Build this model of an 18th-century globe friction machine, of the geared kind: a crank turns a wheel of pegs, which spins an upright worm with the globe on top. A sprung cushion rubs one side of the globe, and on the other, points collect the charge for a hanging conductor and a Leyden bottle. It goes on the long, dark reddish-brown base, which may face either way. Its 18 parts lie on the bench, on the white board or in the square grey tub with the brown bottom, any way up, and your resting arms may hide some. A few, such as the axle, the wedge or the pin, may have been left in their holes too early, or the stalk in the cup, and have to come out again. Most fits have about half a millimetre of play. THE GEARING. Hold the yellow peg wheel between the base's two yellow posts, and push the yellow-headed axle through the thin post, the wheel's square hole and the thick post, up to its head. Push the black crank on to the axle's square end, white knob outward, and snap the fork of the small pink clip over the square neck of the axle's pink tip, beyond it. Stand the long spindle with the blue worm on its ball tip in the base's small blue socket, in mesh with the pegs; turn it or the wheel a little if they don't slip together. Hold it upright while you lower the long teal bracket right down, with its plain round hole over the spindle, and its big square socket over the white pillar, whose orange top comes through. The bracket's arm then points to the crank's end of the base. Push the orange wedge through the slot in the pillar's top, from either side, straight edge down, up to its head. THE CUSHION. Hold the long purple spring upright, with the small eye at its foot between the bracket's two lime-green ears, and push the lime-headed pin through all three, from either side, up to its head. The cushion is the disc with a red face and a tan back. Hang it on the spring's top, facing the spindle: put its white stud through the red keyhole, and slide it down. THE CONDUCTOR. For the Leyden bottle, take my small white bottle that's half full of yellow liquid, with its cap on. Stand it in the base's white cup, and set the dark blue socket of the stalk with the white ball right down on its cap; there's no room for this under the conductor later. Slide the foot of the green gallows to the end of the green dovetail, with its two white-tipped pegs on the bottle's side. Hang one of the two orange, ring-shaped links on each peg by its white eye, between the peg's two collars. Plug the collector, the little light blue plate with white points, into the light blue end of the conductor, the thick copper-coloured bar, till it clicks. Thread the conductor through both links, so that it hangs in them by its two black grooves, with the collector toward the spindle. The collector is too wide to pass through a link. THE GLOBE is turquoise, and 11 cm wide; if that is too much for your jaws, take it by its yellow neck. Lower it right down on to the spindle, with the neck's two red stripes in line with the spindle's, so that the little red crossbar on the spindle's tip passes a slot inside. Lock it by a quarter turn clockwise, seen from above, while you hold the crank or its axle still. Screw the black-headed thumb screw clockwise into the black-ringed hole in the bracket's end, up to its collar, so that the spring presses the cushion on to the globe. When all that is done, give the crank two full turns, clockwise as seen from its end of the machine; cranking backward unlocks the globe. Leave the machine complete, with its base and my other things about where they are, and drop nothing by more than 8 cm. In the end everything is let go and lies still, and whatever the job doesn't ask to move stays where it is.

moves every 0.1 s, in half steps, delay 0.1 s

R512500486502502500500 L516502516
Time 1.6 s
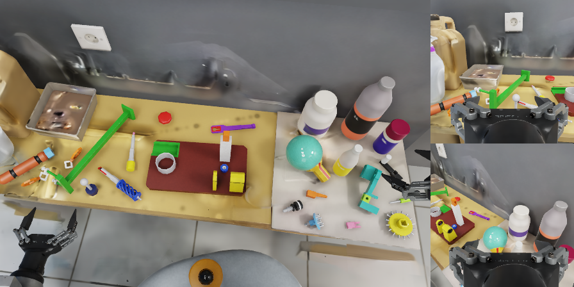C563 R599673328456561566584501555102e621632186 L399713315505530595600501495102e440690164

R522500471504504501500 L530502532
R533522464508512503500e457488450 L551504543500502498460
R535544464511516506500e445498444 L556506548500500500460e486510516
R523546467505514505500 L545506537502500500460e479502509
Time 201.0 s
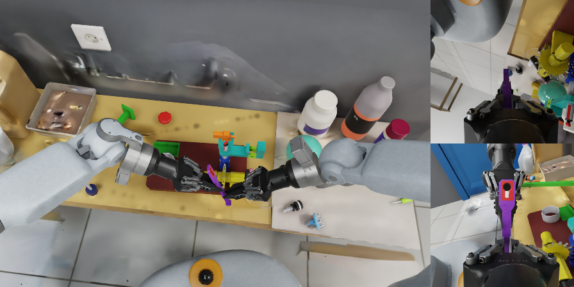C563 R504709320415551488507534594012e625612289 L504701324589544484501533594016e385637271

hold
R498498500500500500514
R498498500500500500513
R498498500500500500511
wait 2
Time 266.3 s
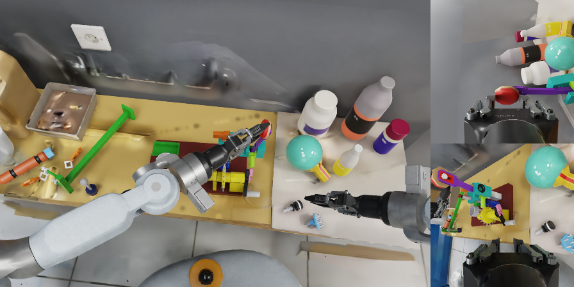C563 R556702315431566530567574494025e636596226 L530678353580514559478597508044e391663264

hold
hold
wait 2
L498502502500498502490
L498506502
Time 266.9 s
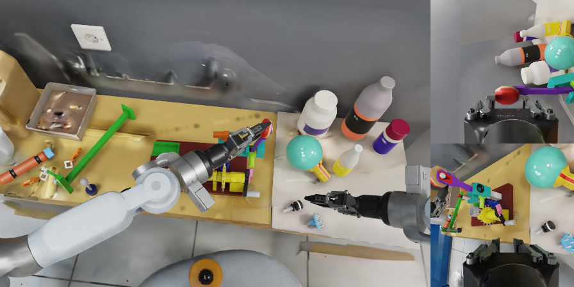C563 R556702315431566530567574494025e636596226 L530677353579514559477597507044e391663265

L498510502
L496514501
L496518501
L496524501
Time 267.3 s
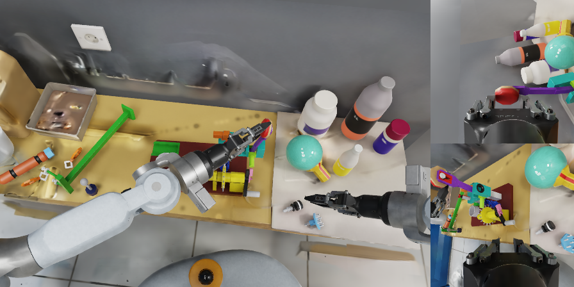C563 R556702315431566530567574494025e636596226 L530677353579514559477597508044e391663265

L494528503
L494528503
L492532503
L489536505
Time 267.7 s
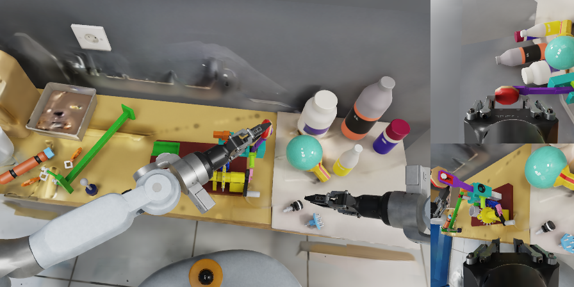C563 R556702315431566530567574494025e636596226 L530678353580513559478597509044e391663264

L489538505
L490536503495498505490
L490536503495498505490
L490534503495498505490
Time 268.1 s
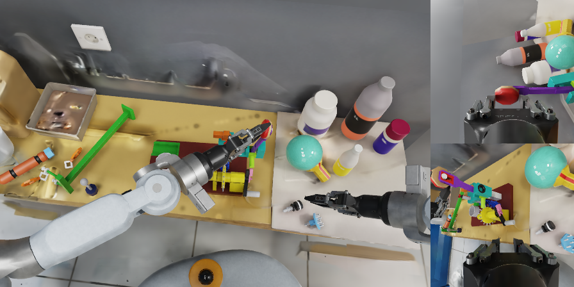C563 R556702315431566530567574494025e636596226 L530678353580512559479597510044e392664264

L490534503495498505490
L490534503495498505490
L490534503495498505490
L490534503495498505490
L494518503
L494518503
L494516503
L494516503
L494518503
L494518503
L494516503
L494516503
L494516503
L494516503
L494514501500500502490
L494510497
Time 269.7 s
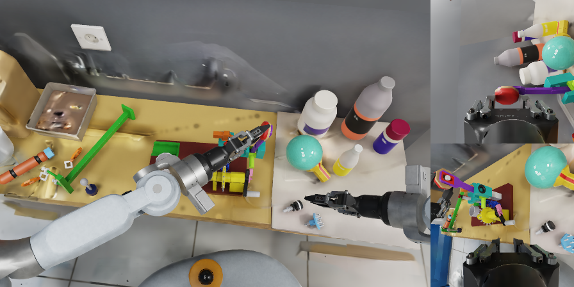C563 R556702315431566530567574494025e636596226 L530680353580513559478597509044e392664264

L496510497
L500512498
L504512503
L505512505
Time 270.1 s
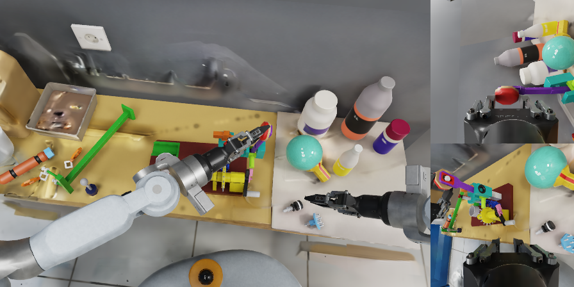C563 R556702315431566530567574494025e636596226 L530680353580512559478597510044e391664264

L501512506
L499510506
L495510505
L493510505
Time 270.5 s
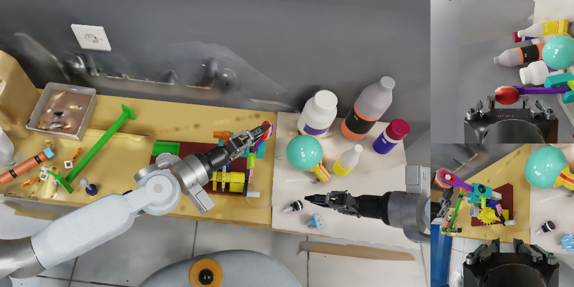C563 R556702315431566530567574494025e636596226 L530680353580513559478597510044e392664264

L492510503
L490510501
L494510499
L498510500
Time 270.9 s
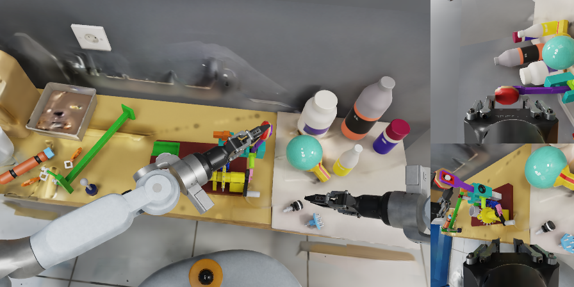C563 R556702315431566530567574494025e636596226 L530680353580513558478597510044e392664264

L498510502
L498510502
L498510500
L498510500
L498510502
L498510502
L498510500
L498510500
L498510502
L498510502
L498510500
L498510500
L498510502
L498514502
L496518501500500502490
L496522501
L494526503
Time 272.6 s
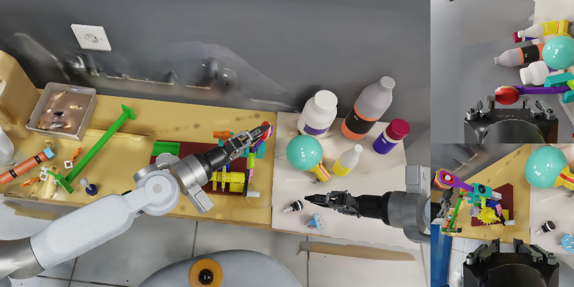C563 R556702315431566530567574494025e636596226 L530680353580512558478597511044e392664264

L494526503
L494526503
L494526503
L494526503
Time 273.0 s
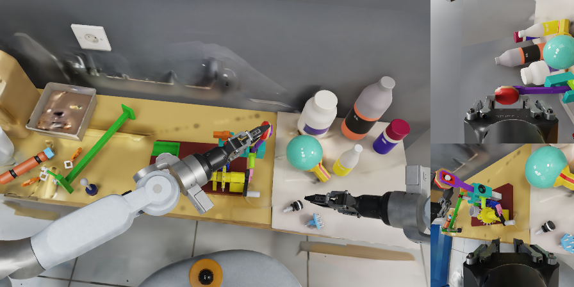C563 R556702315431566530567574494025e636596226 L530680353581511558479597511044e392664264

L494526503497498506490
L494526501497498506490
L494526501495498503490
L494526501495500503490
L494526501495500503490
L494526503495498505490
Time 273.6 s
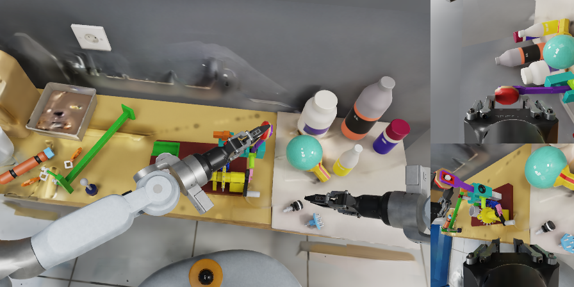C563 R556702315431566530567574494025e636596226 L530680353581511558479597512044e392664264

L494526503495498505490
L494526501495498505490
L494526501
L494526501
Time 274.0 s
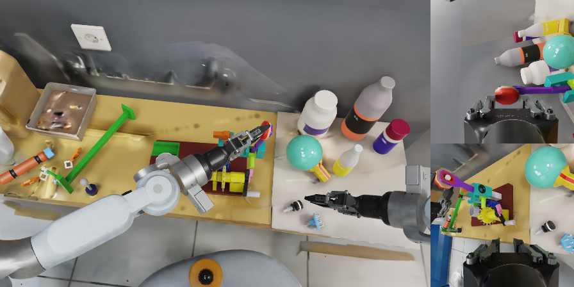C563 R556702315431566530567574494025e636596226 L530680353580511558478597512044e392664264

L494526501493498507490
L494528501489498509490
L494530503485498508490
L492532503483496508490
L490534501485496506490
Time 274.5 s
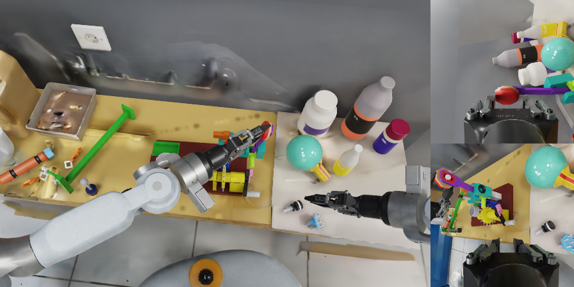C563 R556702315431566530567574494025e636596226 L530680353580516558477597506044e392663265

L490536501489496507490
L490536501491498507490
L490536501493498507490
L490536501493498505490
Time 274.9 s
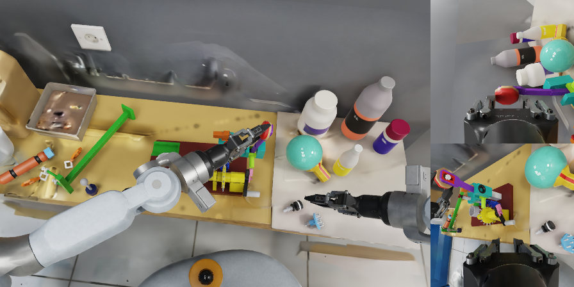C563 R556702315431566530567574494025e636596226 L530681353579518558476597503044e392663265

L490536501493498505490
L490536501493498505490
L490536501493498505490
L490536501493498505490
L490536501493498505490
L490536501493498505490
L490536501493498505490
L490536501493498505490
L490536501493498505490
L490536501493498505490
L494522501495498505490
L496508501495500505490
L498502502491498505490
L498498502489496505490
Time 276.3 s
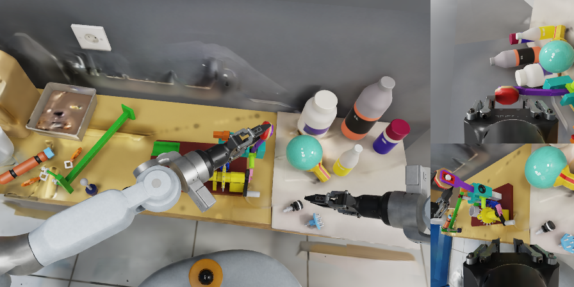C563 R556702315431566530567574494025e636596226 L530681353579520558475597501044e392662266

L500498502479494505490
L500498502469492504490
L498498502465490503490
L498498500465490505490
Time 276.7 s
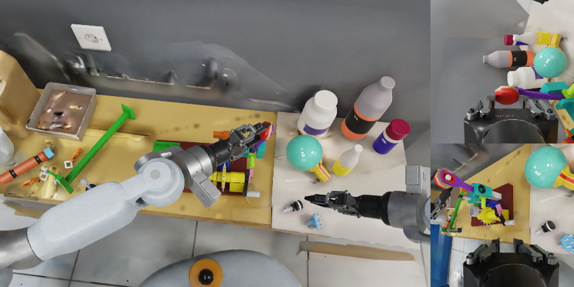C563 R556702315431566530567574494025e636596226 L530681353576533557473595482044e393660269

L498496500465490505490
L498496502465490503490e523498525
L499496504467490504490e527500526
L499494506465490503490
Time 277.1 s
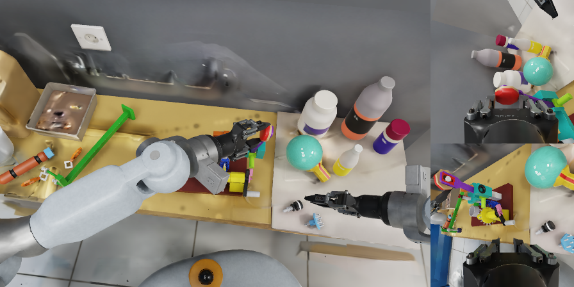C563 R556702315431566530567574494025e636596226 L530681351571550550472585455044e397658274

L499494506465490503490
L499490508467490504490
L501488508478492501490
L503486510488494498490
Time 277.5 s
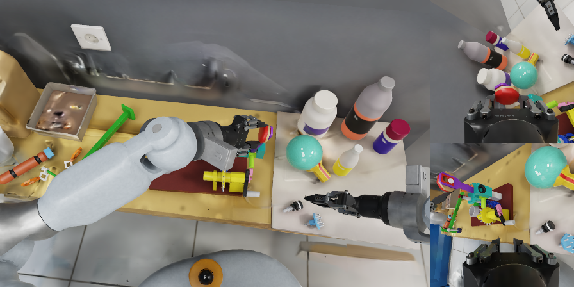C563 R556702315431566530567574494025e636596226 L529683351565564540473569433044e402656280

L503492506494496499490
L503494506
L501496504
L501500504
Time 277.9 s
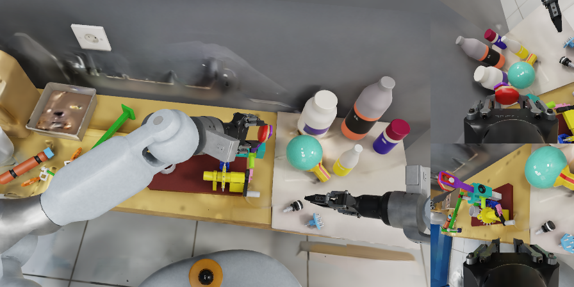C563 R556702315431566530567574494025e636596226 L529684351564567538474565429044e403656281

L499502504
L497504504
L497504504e499512494
L498504502e501510494
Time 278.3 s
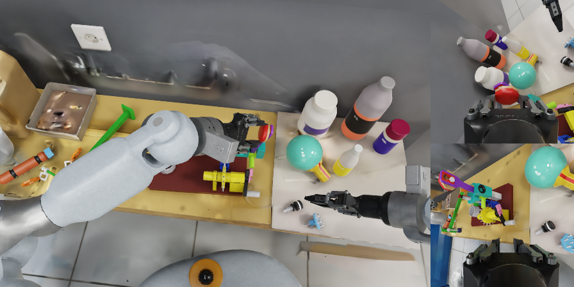C563 R556702315431566530567574494025e636596226 L529684352565566538474567430044e403656281

L498504500
L498504500
L498504500
L498504500
L498504500
L498504500
L498504500
L498504500
L498504500
L498504500
L498504500
L498504500500500500514
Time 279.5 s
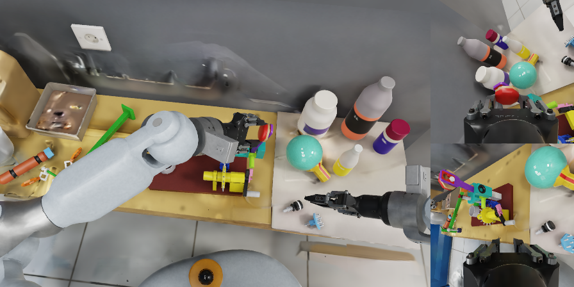C563 R556702315431566530567574494025e636596226 L529684352565565539475567430044e403657280

L498504500500500500513
L496504499500500500511
L499490506
L501490506
